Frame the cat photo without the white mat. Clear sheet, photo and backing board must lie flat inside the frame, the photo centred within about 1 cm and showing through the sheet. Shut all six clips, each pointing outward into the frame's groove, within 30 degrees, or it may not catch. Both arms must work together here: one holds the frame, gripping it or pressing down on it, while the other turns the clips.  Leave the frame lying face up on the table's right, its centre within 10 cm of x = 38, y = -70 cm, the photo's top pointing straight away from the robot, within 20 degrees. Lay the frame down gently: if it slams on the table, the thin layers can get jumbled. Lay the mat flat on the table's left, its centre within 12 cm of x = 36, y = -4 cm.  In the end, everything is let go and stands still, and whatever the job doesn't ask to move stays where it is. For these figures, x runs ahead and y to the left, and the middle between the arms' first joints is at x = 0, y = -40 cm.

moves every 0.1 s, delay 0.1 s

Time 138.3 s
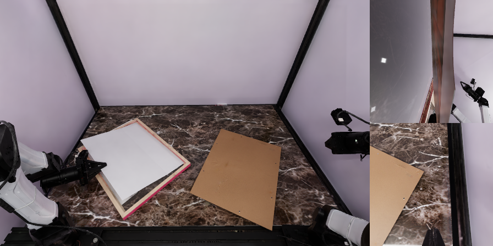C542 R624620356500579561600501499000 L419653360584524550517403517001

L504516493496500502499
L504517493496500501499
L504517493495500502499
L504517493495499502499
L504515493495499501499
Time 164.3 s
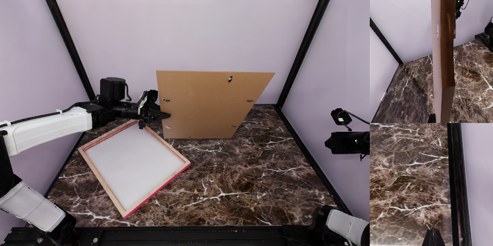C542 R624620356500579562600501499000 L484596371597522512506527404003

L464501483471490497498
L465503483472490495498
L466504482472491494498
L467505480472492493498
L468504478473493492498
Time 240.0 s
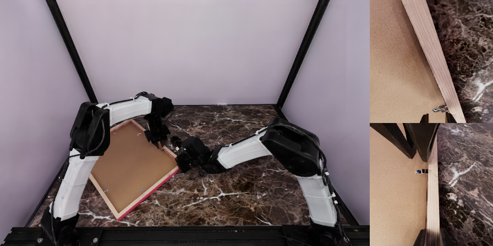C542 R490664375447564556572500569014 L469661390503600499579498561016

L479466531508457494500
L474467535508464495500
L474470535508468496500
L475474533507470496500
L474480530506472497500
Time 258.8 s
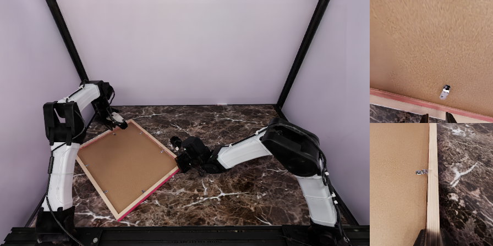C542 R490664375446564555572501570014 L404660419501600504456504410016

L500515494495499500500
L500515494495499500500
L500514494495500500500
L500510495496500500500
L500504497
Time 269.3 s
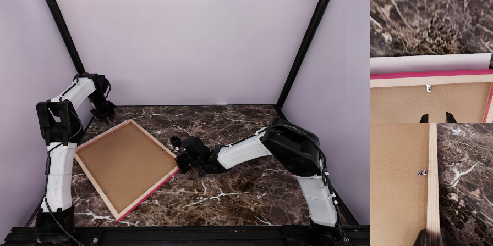C542 R490664375446564555572501570014 L403650421500599511568492573016

L500506500
L500504501
L500502502
L500502502
L500502502
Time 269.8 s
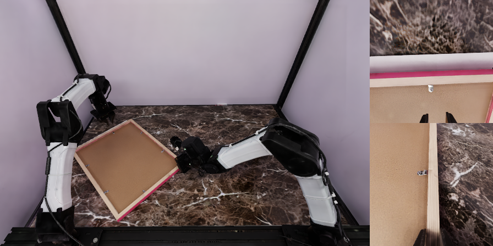C542 R490664375446564555572501570014 L403651421500599510568492573016

L500502501
L500502501
L501502501
hold
hold
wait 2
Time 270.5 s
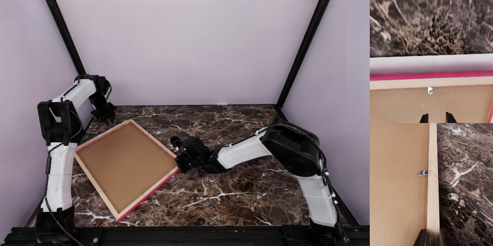C542 R490664375446564555572501570014 L403652421500600510568493573016

hold
L500498500
L500498500500523503500
L500498500500546505500
L515499500500551506500
L529500499501547505500
L542501498501540504500
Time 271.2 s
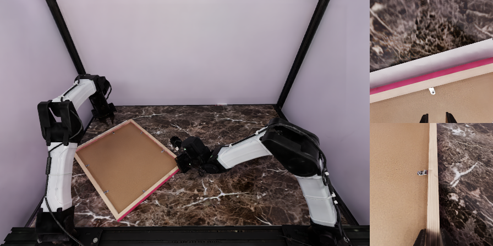C542 R490664375446564555572501570014 L404652421500600510589495546016

L551503497501537503500
L552500497501535502500
L549498498502533502500
L546498498502531502500
L546499499502530502500
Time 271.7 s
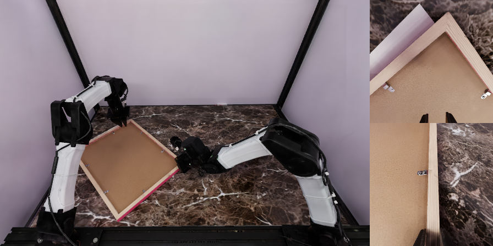C542 R490664375446564555572501570014 L424654419502600509600498506016

L532499500502522501500
L530500501502521501500
L526499499501519501500
L526499501502519501500
L522499499501515501500
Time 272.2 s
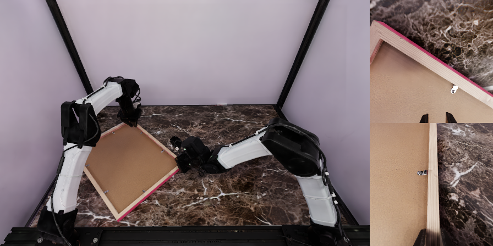C542 R490664375446564555572501570014 L435655420503599511598499482016

L515504496499511501500
L507507497498507501500
L502509497497504501500
L501510498497503501500
L501509498497503501500
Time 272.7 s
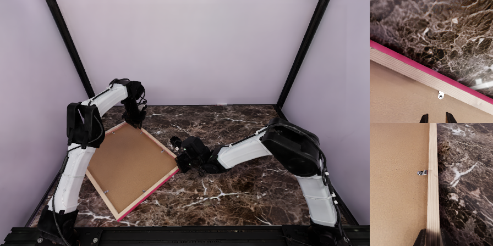C542 R490664375446564555572501570014 L439658419503600508597499475016

L501506498498503501500
L501505497498503501500
L501504497498502501500
L501503497498502501500
L501502497498502501500
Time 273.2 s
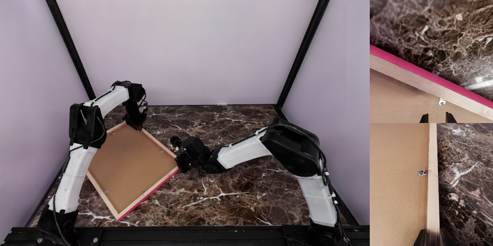C542 R490664375446564555572501570014 L439661418502600506597500475016

L501500497
L501497498
L502496498
L502496498
L502499498
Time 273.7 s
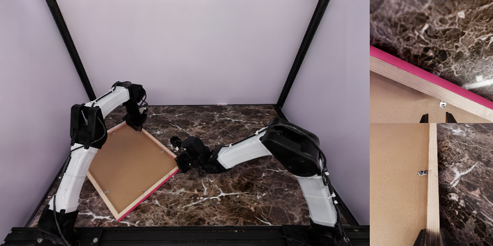C542 R490664375446564555572501570014 L439661419502600506597500474016

L501501497
L501501498
hold
hold
hold
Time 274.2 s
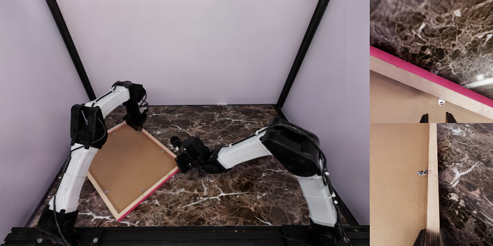C542 R490664375446564555572501570014 L439661418502600505596500473016

hold
L501503499500506500500
L503506499499512501500
L504508498499517501500
L506509499500520501500
L504507500500515501500
L503506501500510500500
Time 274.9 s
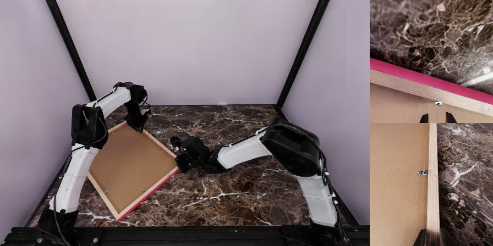C542 R490664375446564555572501570014 L440663417501600504590500457016

L501504502500505500500
L500504502
L500503502
L500500503
L500500503
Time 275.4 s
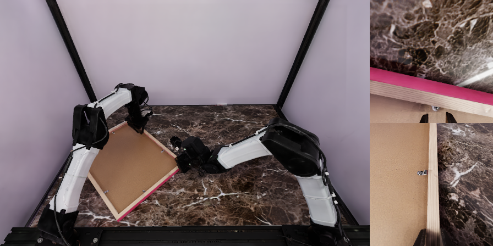C542 R490664375446564555572501570014 L440664417501600503588500453016

L500500503
L501499503
L501498503
L500498503
hold
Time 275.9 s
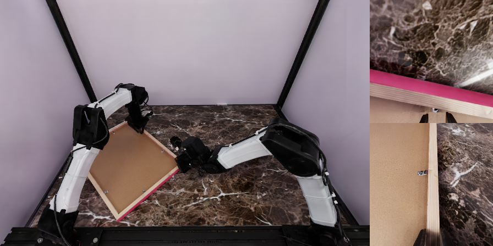C542 R490664375446564555572501570014 L441664417501600503588501453016

hold
L500503500
L500506499
L499508498499499500500
L498510496497499501500
L499510496497499501500
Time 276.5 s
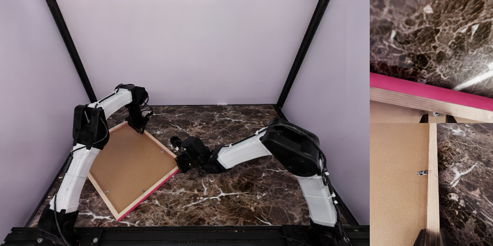C542 R490664375446564555572501570014 L441665418501600504588501453016

L499511496497499501500
L499509496
L499506497
L499506497
L499506497
L499506497
L499506497
L499506497
L499506497
L499506497
L499506498
L499506497
L499506497
L499506497
L499506497498500500491
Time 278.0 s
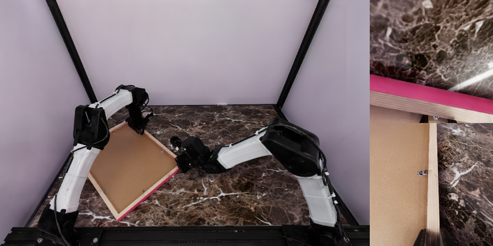C542 R490664375446564555572501570014 L440666417501600503588501453016

L499506497498500500491
L499506498498500500494
L499506497
L499506497
L499506497
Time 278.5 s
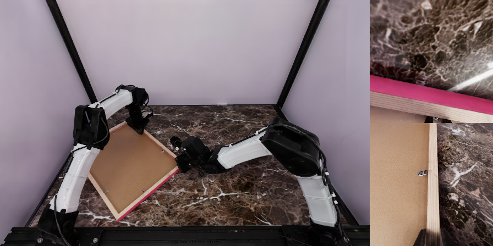C542 R490664375446564555572501570014 L441666417501600503588500453008

L500506498498507501500
L501508499498515501500
L502507499498525501500
L501507499498532502500
L500507499498526501500
L500507499498518501500
L501507499498510501500
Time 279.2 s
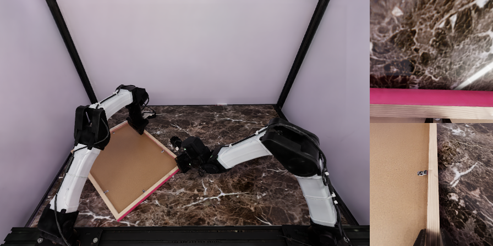C542 R490664375446564555572501570014 L441666417501600502573501432007

L501507499498506501500
L501507499499504500500
L501507499
L501507499
L500507499
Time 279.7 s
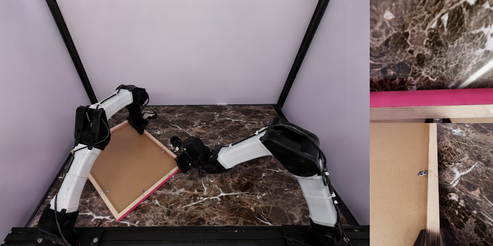C542 R490664375446564555572501570014 L441666417501600502571501430007

L500507499
L501507499
L501507499
L501507499
L501507499
L501507499499501500509
L501507499499501500509
L501507499498501500508
L503507497497502500500
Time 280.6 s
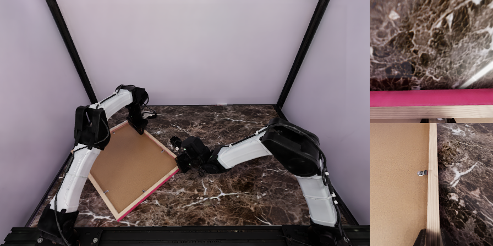C542 R490664375446564555572501570014 L440666418500600503571502430016

L503507496497502500500
L503507496497502499500
L504492499501502498500
L505478502504502497500
L505465503507502497500
L506453505510502496500
L506448505511502496500
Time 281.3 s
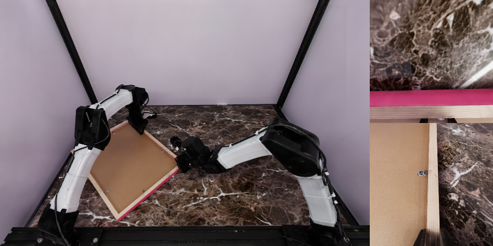C542 R490664375446564555572501570014 L440666418500600503571502430016

L506442506512502495500
L506446507512502495500
L506453505510502496500
L505461504508502496500
L505466503507502497500
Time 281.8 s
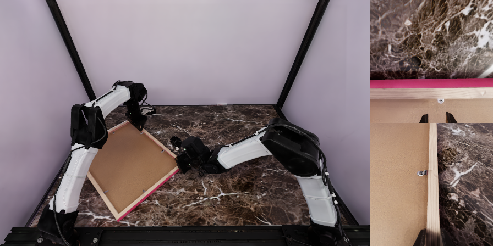C542 R490664375446564555572501570014 L440660418501600507571504430016

L505467503507502497500
L505467503507502497500
L505468503507502497500
L504473503506501498500
L503483502503501498500
L503496501
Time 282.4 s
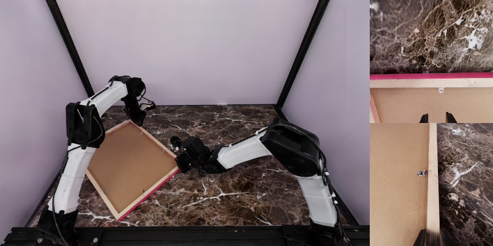C542 R490664375446564555572501570014 L441650420504599514570507429016

L502504500
L501508498
L500509498
L500509499
L499509500
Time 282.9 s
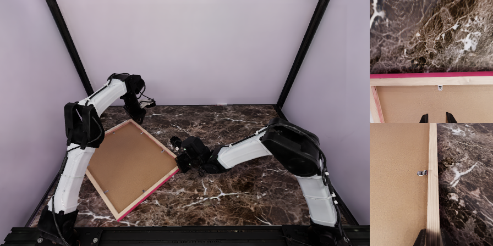C542 R490664375446564555572501570014 L442649419505599514570507429016

L499509500
L499508500
L499505500
L499502500
L499502500
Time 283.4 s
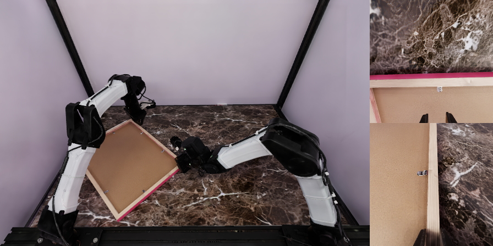C542 R490664375446564555572501570014 L442651419505599513570506429016

L500502500
L500501500
L500502500
L500501500
L500502500
L500501500
L500501500
L494495489503494496507
L487490477506488490507
L488482480508489490500
L490454493518485485506
L489444505525482482506
L484455488520479480510
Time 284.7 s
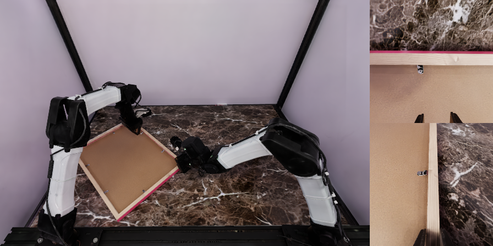C542 R490664375446564555572501570014 L438653406511598513577500436028

L482459483517479478507
L484460486517479476510
L486461487517480475507
R502500502 L487462485515481474510
R505500504 L488462485515482474506
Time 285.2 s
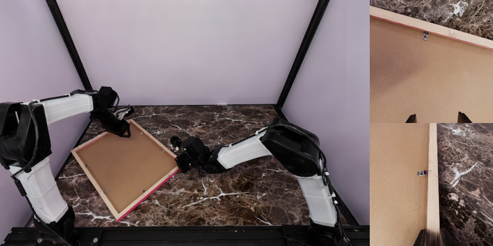C542 R490664375446564555572501570014 L430645393528591529589486456043

R508500507 L488462484514483473509
R512500510500501500490 L488463483513483473506
R514500511 L488464481511484472510
R517500514 L489465481510485472506
R520500517 L489469479508486472508
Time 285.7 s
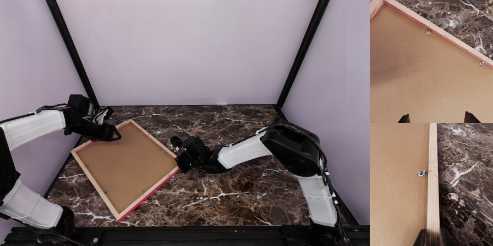C542 R490664375445563554571501571014 L423637383544577545590464475058

R523500519500503500490 L489473477507487472500
R525500521500504500490 L490478477505488472505
R526500523500505500490 L490481476504489472500
R523500521497506502490 L491485478502489472500
R521499520495506504490 L492488478501490472500
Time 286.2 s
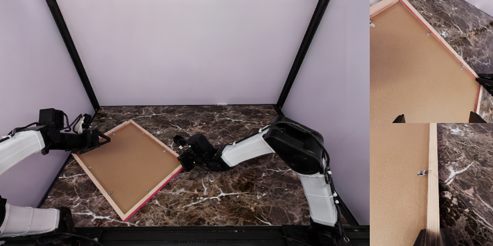C542 R493664377443563552568502573014 L416634372555561556578438491064

R519499519492507507490 L493491479499490472500
R518499518490507509490 L494492480498491472500
R518498517488508511490 L495492482496491473500
R517498516487509512490 L496492484495491474500
R515498514488509511490 L500491488497495480500
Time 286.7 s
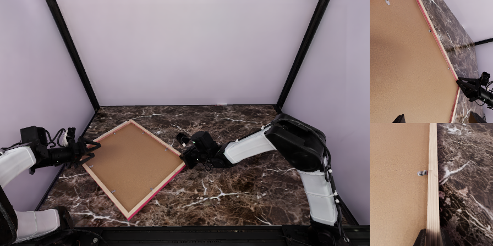C542 R495664379439563548566508574014 L412636364562548562556417508064

R515498514488510511490 L500492488495495480500
R515498514488510511490 L500492488494495481500
R514498514488510510490 L500494489494495482500
R514498514488510510490 L501496489492495482500
R514498514488510510490 L502497489492495482500
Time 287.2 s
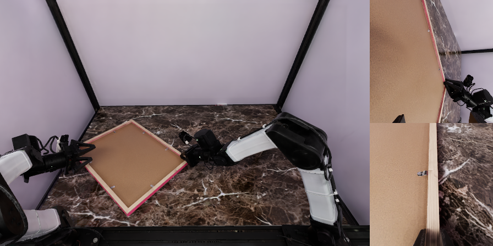C542 R496664379435562543566518573014 L410635361565541564539410518064

R515498514487510511490 L500497489491494481500
R514498515486510512490 L500496491494495485500
R514498515485510513490 L502495494496498489500
R514498515484510514490 L503494496499499493500
R513498515484510514490 L503493498500500494500
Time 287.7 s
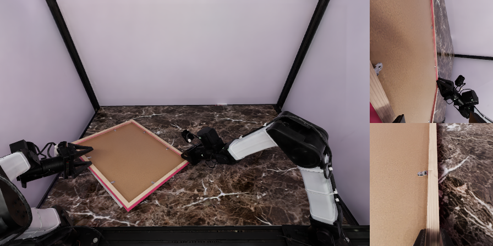C542 R497664379430561538564528572014 L410636359566539564527408527064

R513498515483510514490 L502493498501500495500
R512498516483510515490 L501495498500499496500
R511497515484511514490 L500496499
R509497515487511512490 L499498499
R509497515489511510490
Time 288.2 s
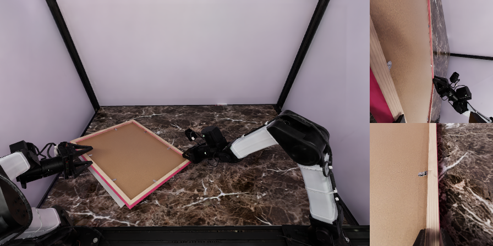C542 R498664380426559533561538569015 L410635359568535565523406526064

R508498515489511509490
R508498515490511508490
R508497515490511508490
R508498515491510507490
R508498514492510506490
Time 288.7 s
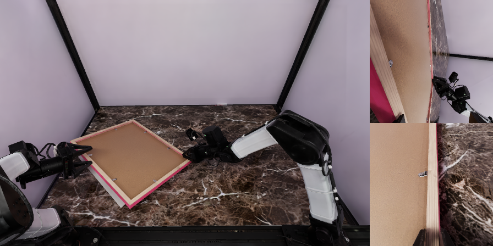C542 R498664380424557531560544567015 L410634358568535565523406526064

R507497513494510504490
R505498511495509503490
R504498509497508502490
R501498507499506501490
R499498503500503500490
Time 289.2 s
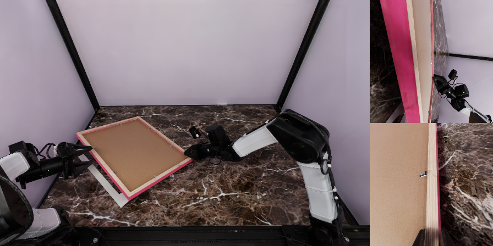C542 R500664383424556533563550559015 L410634358568535565522406527064

R498498500
R497498499
R497498498
R497498499
R497498499
R497498499
R497498499
R497498499
R497498499
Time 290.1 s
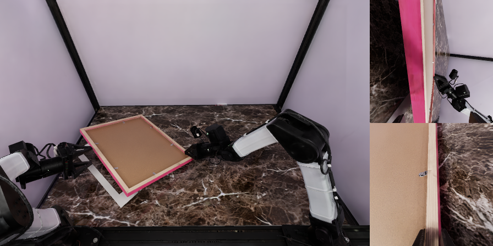C542 R500664384425556534564551558015 L410635358568535565523406527064

R498498499
R498498499
R498498498
R498498499
R498498499 L501509501503501498500
R498498499 L502518502505501496500
